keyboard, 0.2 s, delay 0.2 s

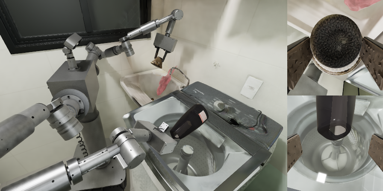R 111 493 407, 60 62 51, 66 -4 -75, 78. L 117 359 1010, -28 96 -6, 79 19 -58, 56. Camera 645, 0 56 83, 100 0 0

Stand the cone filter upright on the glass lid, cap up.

L> d1 s1 x8
